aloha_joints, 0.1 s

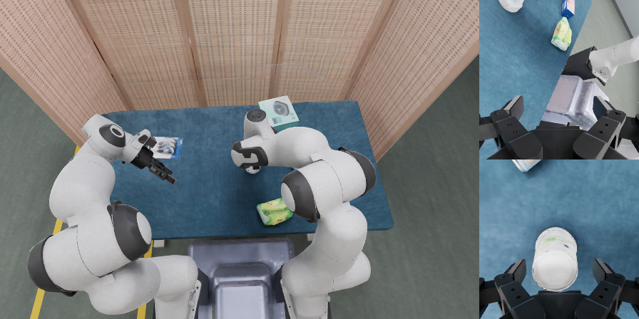R joints 9 16 10 -130 -5 146 61, 506 -75 94, 0 0 -100, -99 -12 0, 83. L joints 4 -10 16 -137 -30 91 36, 350 241 270, -31 -67 -67, -66 -36 66, 85. Camera -87 -11 1218, 47 0 -88, -3 -100 -2
[0.076, -0.168, 0.274, -2.384, -0.520, 1.583, 0.631, 1.00, 0.152, 0.274, 0.173, -2.274, -0.083, 2.541, 1.058, 0.97]

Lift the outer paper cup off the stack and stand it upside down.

[0.076, -0.168, 0.274, -2.385, -0.520, 1.583, 0.631, 1.00, 0.155, 0.326, 0.164, -2.256, -0.097, 2.574, 1.072, 0.75]
